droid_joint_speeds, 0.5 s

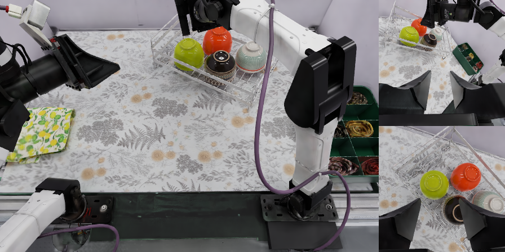R joints 32 116 111 -33 13 7, 485 -34 233, 78 22 -59, 31 -95 5, 74. L joints -6 41 48 -16 39 -27, 232 161 330, 71 -69 -12, -55 -65 53, 37. Camera -136 -8 706, 50 0 -87, 0 -100 0

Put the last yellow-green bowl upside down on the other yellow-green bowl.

done
